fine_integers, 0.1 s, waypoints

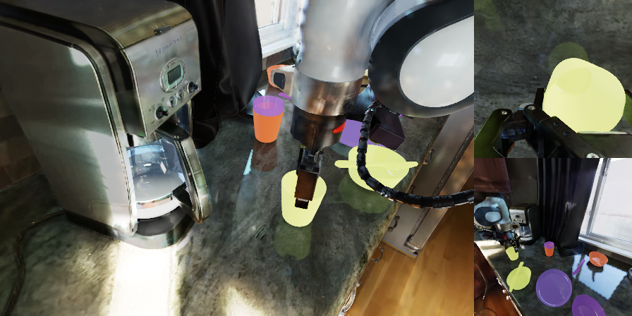R 425 172 73, 0 -1 -100, -43 90 -1, 77. Camera 267 532 428, 52 -60 -61, -75 -67 1
42465,17227,7338,6844,-30605,211,7685

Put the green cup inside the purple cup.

42376,17358,9431,6789,-30569,202,3720
